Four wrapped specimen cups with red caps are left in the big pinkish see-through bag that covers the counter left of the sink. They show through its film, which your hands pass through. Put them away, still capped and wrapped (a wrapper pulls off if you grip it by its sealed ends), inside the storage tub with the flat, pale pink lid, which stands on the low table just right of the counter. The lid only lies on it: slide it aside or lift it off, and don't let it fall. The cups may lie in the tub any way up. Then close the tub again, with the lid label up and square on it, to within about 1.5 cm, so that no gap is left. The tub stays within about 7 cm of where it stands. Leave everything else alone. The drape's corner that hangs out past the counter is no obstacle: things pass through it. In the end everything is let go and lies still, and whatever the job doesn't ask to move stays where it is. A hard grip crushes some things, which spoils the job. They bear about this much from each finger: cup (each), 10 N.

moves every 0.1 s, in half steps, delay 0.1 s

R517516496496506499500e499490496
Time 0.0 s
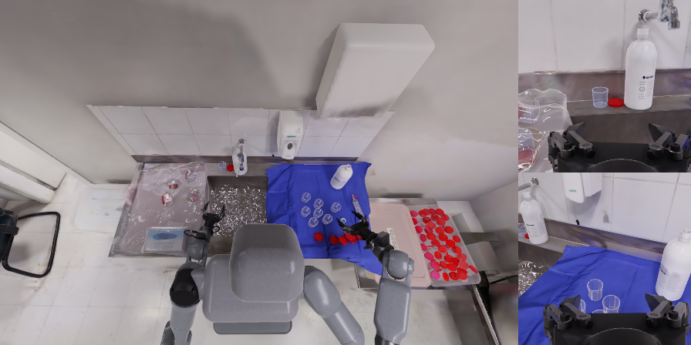C562 R607757334467556576591498541090e602728190 L445796363515526595599499485089e423778205

R569560476486520499500e493464486
R632618439472540496500e487432477
R685662386457556490500e481402473
R708676321448562484500e478382479
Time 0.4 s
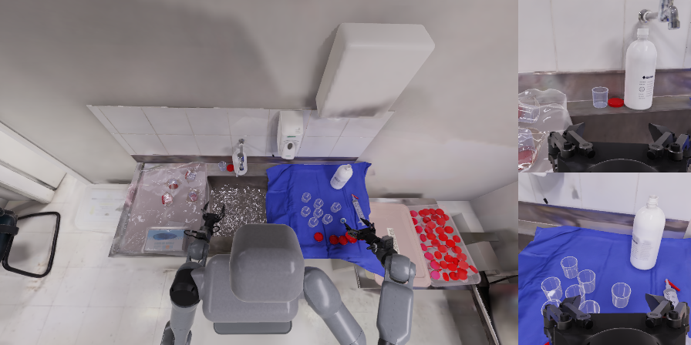C562 R626773327484566573597498522090e601720187 L445796363515526595599499485089e423778205

R625606372466536488500e486422489
R621588343464534486500e485422495
R652586294456542476500e484406500
R651572265454544475500e481404504
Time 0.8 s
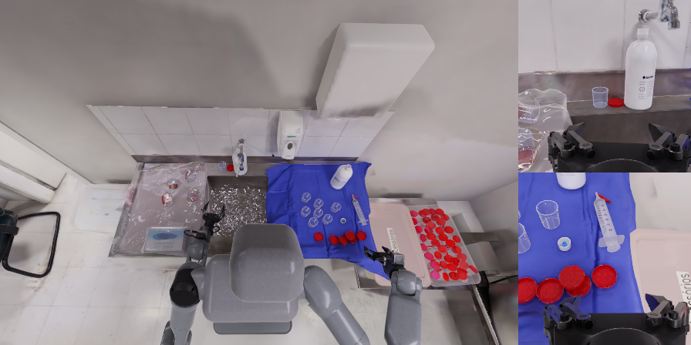C562 R658796297514584552599488493090e598703185 L445796363515526595599499485089e423778205

R587534339471526485500e487436505
R533512427487510495500e493472503
R506504481
hold
